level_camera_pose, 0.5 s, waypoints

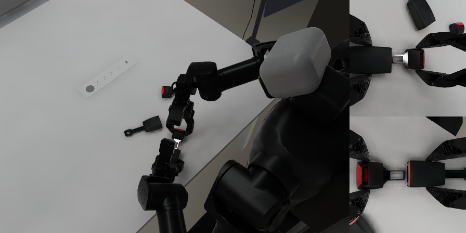R 18 1192 651, -6 98 -21, -96 0 27, 50. L -11 1195 535, 18 73 66, 96 0 -27, 49. Camera 1216, 0 85 52, 100 0 0
R505798413494598479404500527050 L497799384518573566596500473049

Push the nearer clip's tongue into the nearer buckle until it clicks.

R503798406494598479403500526010 L497800383518574565596500474004
